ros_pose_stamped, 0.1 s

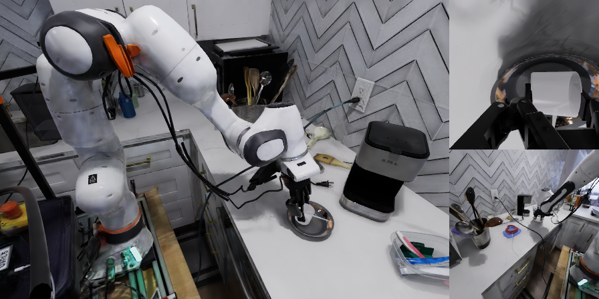R 489 -276 32, 16 -30 -94, 88 47 0, 47. Camera 81 -556 572, 38 73 -57, 88 -47 -2
pose: {position: {x: 0.4891, y: -0.2758, z: 0.0324}, orientation: {x: 0.505, y: 0.846, z: -0.090, w: 0.148}}
gripper: {position: 0.0469}

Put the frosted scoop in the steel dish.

pose: {position: {x: 0.4921, y: -0.2785, z: 0.0305}, orientation: {x: 0.510, y: 0.843, z: -0.091, w: 0.147}}
gripper: {position: 0.0073}
